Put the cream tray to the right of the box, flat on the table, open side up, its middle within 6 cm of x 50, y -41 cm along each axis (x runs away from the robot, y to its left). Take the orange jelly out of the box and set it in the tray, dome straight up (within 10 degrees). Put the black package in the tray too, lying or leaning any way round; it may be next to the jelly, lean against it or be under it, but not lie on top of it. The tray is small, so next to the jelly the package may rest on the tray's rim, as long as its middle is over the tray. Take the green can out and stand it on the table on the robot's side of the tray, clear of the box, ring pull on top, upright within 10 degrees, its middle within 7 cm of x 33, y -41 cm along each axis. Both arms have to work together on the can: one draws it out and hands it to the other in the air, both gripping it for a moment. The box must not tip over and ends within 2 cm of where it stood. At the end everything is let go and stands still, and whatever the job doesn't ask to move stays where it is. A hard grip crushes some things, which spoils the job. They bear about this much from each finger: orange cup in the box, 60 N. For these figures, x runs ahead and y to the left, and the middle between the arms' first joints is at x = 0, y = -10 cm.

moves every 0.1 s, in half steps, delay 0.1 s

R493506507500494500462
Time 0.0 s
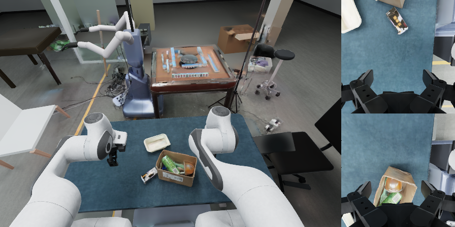C547 R547697360499600502506502400085e555614240 L426696354500600503504503400085e430614233

R487512515500488502462
R477522528502480502465
R475526534502476502474
R468532541502472504483
R464536545502466504492
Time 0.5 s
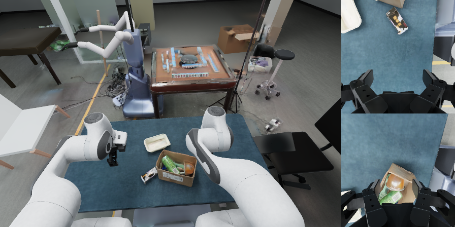C547 R542702365497600503522504403051e556611247 L426696354500600503504503400085e430614233

R463538551502464504500
R461536549502466504500
R461534549501466506500
R461536547504466504500
R463538547504466504500
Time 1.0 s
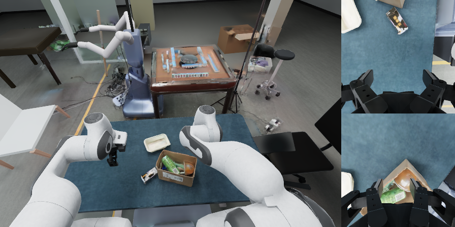C547 R532712377493600503552507415047e556607265 L426696354500600503504503400085e430614233

R461538547502464504500
R463536549502464504500
R463536551502466504500
R461536549501466506500
R461536549501464506500
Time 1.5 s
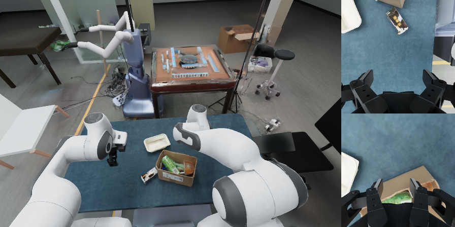C547 R522721389488599502577511437047e552606284 L426696354500600503504503400085e430614233

R461536549502464504500
R461538547502466504500
R459538548502466504500
R461536551504466504500
R461536549504466504500
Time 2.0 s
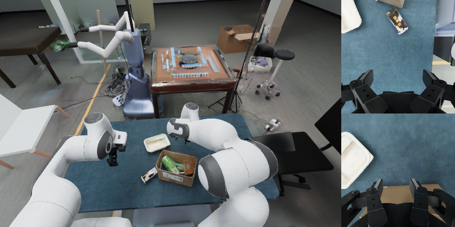C547 R512731401484599500593515467047e545611301 L426696354500600503504503400085e430614233

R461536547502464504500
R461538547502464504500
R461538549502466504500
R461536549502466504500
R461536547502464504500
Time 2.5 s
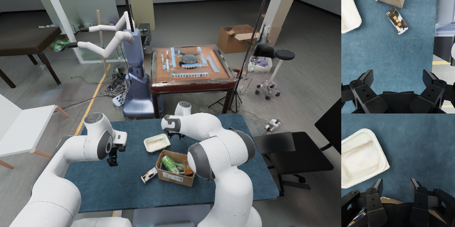C547 R502741413482598497598518500047e539619317 L426696354500600503504503400085e430614233

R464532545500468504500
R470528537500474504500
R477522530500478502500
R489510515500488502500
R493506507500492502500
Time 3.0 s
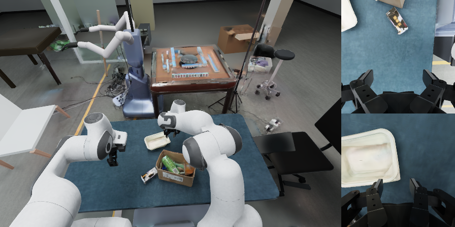C547 R494749423480598493595521524047e536628328 L426696354500600503504503400085e430614233

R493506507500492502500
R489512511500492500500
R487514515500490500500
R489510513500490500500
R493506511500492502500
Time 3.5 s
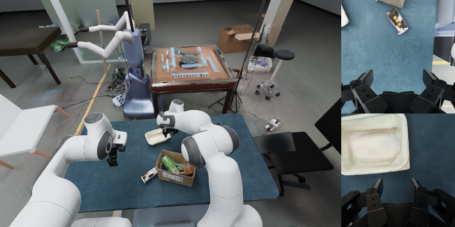C547 R492751425480598492593521531047e536631331 L426696354500600503504503400085e430614233

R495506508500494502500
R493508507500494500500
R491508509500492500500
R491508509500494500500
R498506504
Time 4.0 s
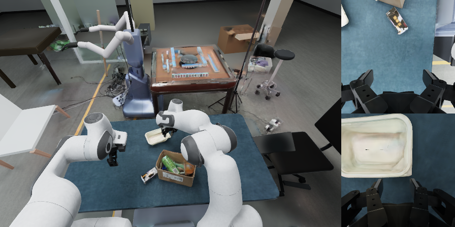C547 R490752428480598492590522537047e535633334 L426696354500600503504503400085e430614233

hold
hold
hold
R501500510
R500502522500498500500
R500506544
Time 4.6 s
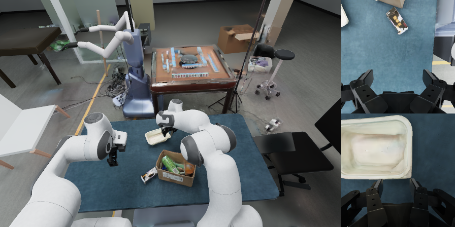C547 R490753429480598492590522538047e535635335 L426696354500600503504503400085e430614233

R499510556498496500500
R500510566
R499508570498496500500
R496516542
R493526511
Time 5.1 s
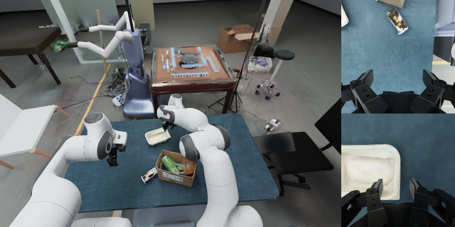C547 R490755444480598491589522540047e534646343 L426696354500600503504503400085e430614233

R489536491
R488542495
R492538499
R494528501
R496508502502500500460
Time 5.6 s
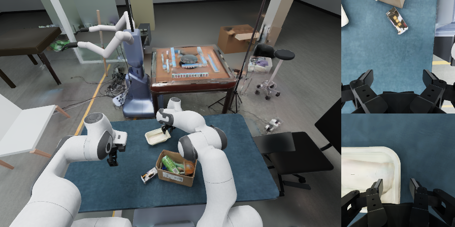C547 R488764443480598490589522540047e533652346 L426696354500600503504503400085e430614233

R498502500502500500460
R500502500500500500460
R500502498500500500466
R500500500500500500475
R500500500500500500483
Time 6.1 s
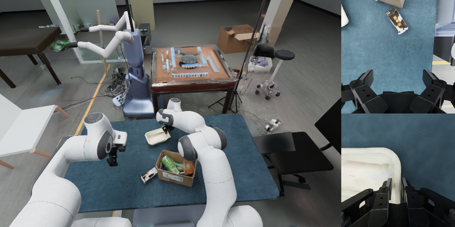C547 R488764443480598491589522540014e533652346 L426696354500600503504503400085e430614233

R500482500500500500489
R500466500500500500489
R504446498500500500490
R507442495
R513464493498496500490
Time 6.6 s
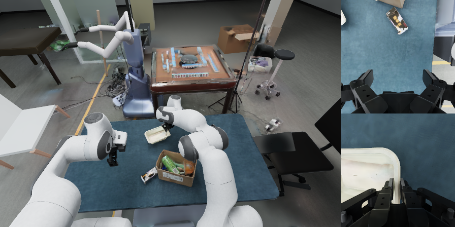C547 R488757444480598491589522541010e534649344 L426696354500600503504503400085e430614233

R513486493498490500490
R513498495500488500490
R510494497500490500490
R510488497500492500490
R513490495500490500490
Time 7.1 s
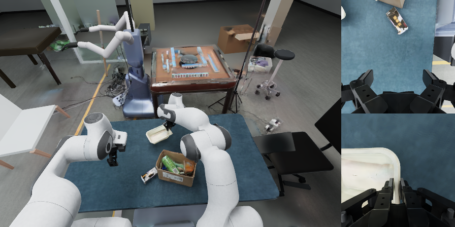C547 R491753442481598489585522548010e536646343 L426696354500600503504503400085e430614233

R510494497500492500490
R502498496
hold
hold
hold
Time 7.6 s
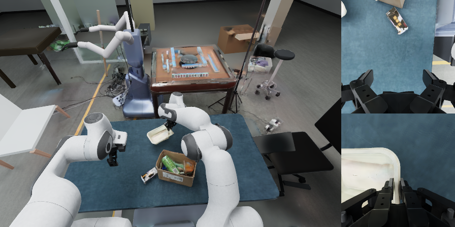C547 R492752442481598488583522551010e537645343 L426696354500600503504503400085e430614233

hold
R510500497500494500490
R519500494500488500490
R527502493500484502490
R527502493500480502490
R537504487500472500490
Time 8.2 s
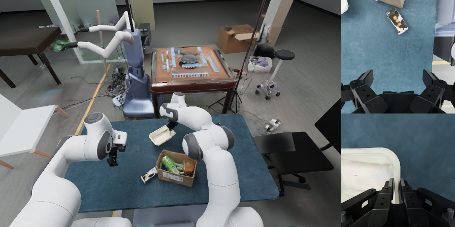C547 R497752441482597487578522559010e538644343 L426696354500600503504503400085e430614233

R548504482500464500490
R554502481500462500490
R556502483500462500490
R552504483500462500490
R550506483498462500490
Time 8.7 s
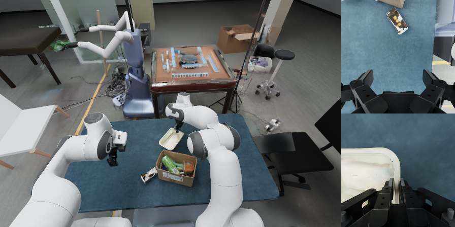C547 R510753437488598482553522582010e543642342 L426696354500600503504503400085e430614233

R552506483498462500490
R554504483500462502490
R554504483500462502490
R554504483500462500490
R550504485500462500490
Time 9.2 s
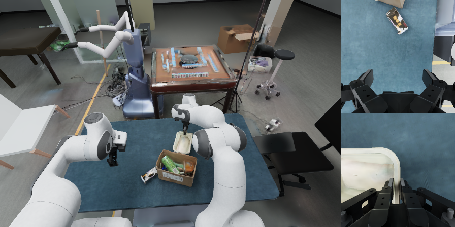C547 R525754433495597478521523595010e549640341 L426696354500600503504503400085e430614233

R550504481500462500490
R554504483500462502490
R554506483502462502490
R552506485502462500490
R548504484500464500490
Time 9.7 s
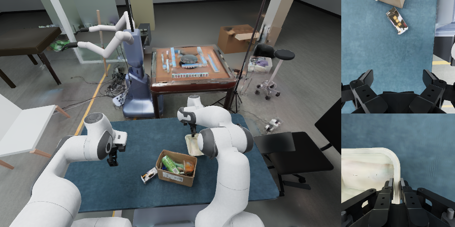C547 R539756429503597478485523596010e553637339 L426696354500600503504503400085e430614233

R527502491500478500490
R523506494500482500490
R523508492502478500490
R517508492500486502490
R511510495
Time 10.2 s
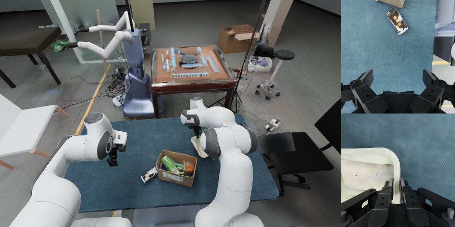C547 R547757427508597479465523591010e556635338 L426696354500600503504503400085e430614233

R504512498
R500518500
R500518502
R500514502
R500512502
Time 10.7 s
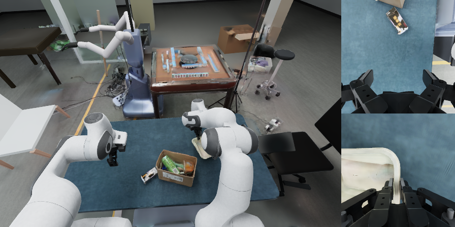C547 R548760426508597478464523590010e557636338 L426696354500600503504503400085e430614233

R500514502
R500514502
R502508502502498498532
R502504502502498500532
R500504500502500500530e510502501
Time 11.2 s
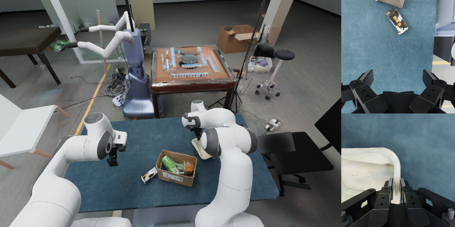C547 R548763426508597479463523590016e557637339 L426696354500600503504503400085e430614233

R500502498500500500522e510502501
R500502500500500500514
R498502500500500500505
hold
hold
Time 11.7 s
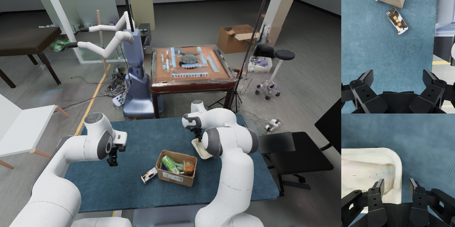C547 R548763426509597479463522590042e558637339 L426696354500600503504503400085e430614233

hold
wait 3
R498478504 L485500489500508498500
R497456508 L470500479500516498500
R478440504 L451500465500522496500
R460442496500498500500 L447500461500526496500
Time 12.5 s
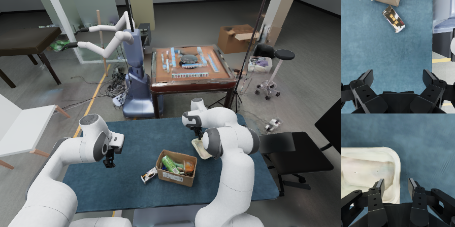C547 R547757428509598480463522590042e557635338 L422696351501600503496503400085e429616230

R464468495 L464500473500518496500
R461478488502498498522 L462500472500518496500
R453482484504498500522 L455500468500526498500
R434474480504496498519 L440500456501528494500
R434470480504496498511 L440498456501530494500
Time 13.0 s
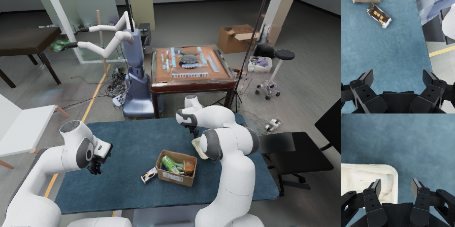C547 R535748425510598482461520590057e554630333 L410696343506600503474504404085e426620223

R441474482504496498500 L461500470500520496500
R446476481504496498500 L477500486500510500500
R440474480504496498500 L489500491500508500500
R437474482504496498500 L487500489500508500500
R439474482504496498500 L483500486500508498500
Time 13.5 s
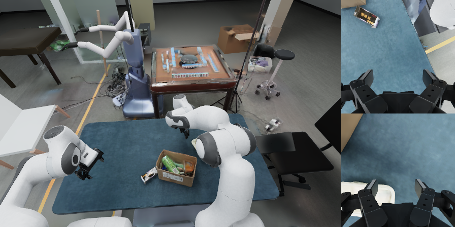C547 R518741421511598487457517589064e548626328 L402696337509600502460505408085e425623219

R443476483504496498500 L483498486500508498500
R442474480504496498500 L483500486500508498500
R440474480504498496500 L483498488500508500500
R440476478504498496500 L491500491
R440478476504496498500 L496500498
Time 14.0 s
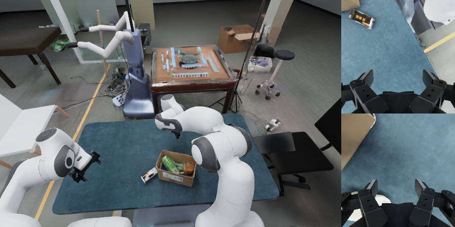C547 R502734416513599491455514588064e543623324 L398696334510599502454506411085e424624217

R442480474502496498500
R444482473502496498500
R441484470504496498500
R443486468506496499500
R445488465504496496500
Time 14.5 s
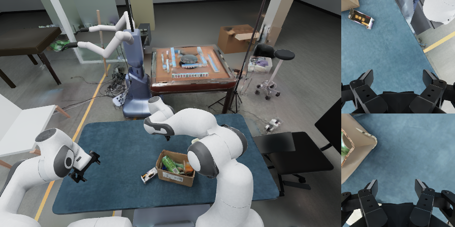C547 R485730409515599495451511587064e539621320 L398696334510600502454506411085e424624217

R445492465504496496500
R443494462504496498500
R445494461504496498500
R448496459504496498500
R448498459504496498500
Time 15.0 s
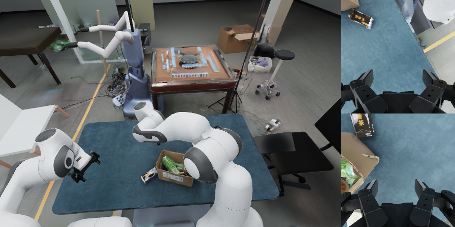C547 R470728399517599500448509585064e534620316 L398696334510600502454506412085e424624217

R450502457504498498500
R452502455506498499500
R456510452506496499500
R461514448506494499500
R471524445506494499500
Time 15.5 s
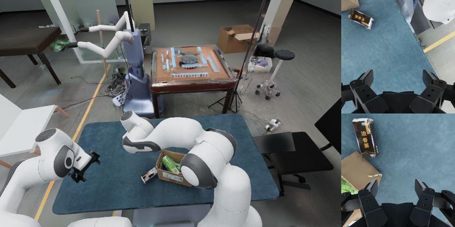C547 R457729386518598505445506583064e530619313 L398696334510600502454506412085e424624217

R477528446506496499500
R489536445506496499500
R495538445504496498500
R507542448504496498500
R511544451506496499500
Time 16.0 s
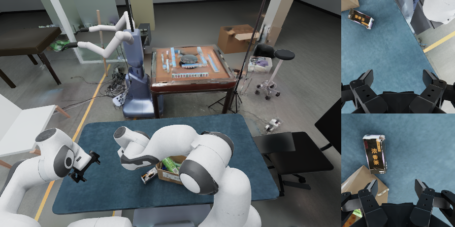C547 R453738371519598510441504581064e528617309 L398696334510600502454506412085e424624217

R512542455506496499500
R510536461
R507526473502498500500
R505512488
R505508490
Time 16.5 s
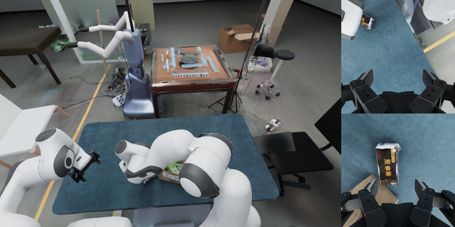C547 R455747361520597513439502579064e528617307 L398696334510600502454506412085e424624217

R503508490502500500500
R503512486
R503514486502498500500
R503506494
R502506496
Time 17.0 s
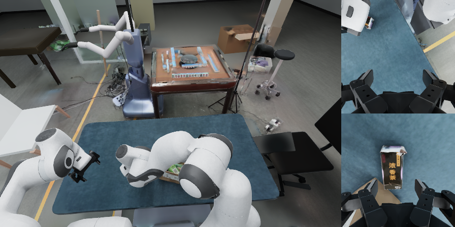C547 R456750358520597514438501579064e528617307 L398696334510600502454506412085e424624217

R503506494
R503508492502500498500
R501508492
R501510492
R503510492
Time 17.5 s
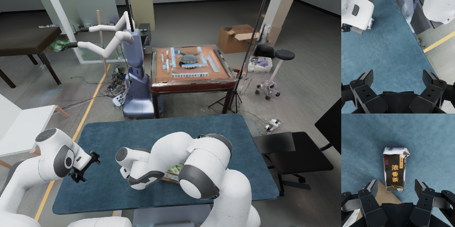C547 R456751356521597515438501578064e527617306 L398696334510600502454506412085e424624217

R502506498
hold
hold
hold
hold
R504522504
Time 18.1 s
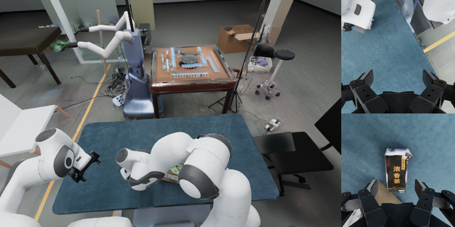C547 R457752356521597515438501578064e527617307 L398696334510600502454506412085e424624217

R507542507
R513564509
R513568511
R509548509
R501528506
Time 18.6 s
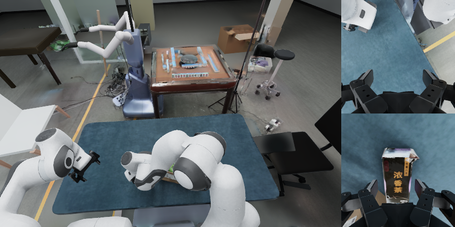C547 R460765357521597515438501578064e524621313 L398696334510600502454506412085e424624217

R498506504502500500460
R498502502502500500460
R500502500502500500460
R502502500500500500460
R502502500500500500460
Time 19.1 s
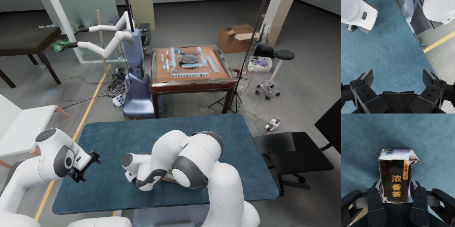C547 R460767358521596516438500578043e523623315 L398696334510600502454506412085e424624217

R502504500500500500460
R502484500500500500460
R502466500
R502432498
R502410496
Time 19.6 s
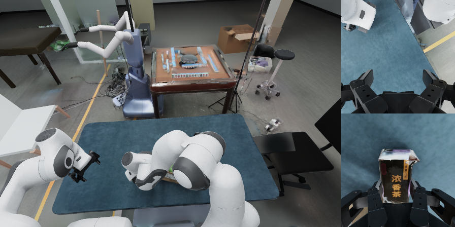C547 R460762359520597517438499578043e525621312 L398696334510600502454506412085e424624217

R503394494
R502392496
R504390496
R507390495
R508388497
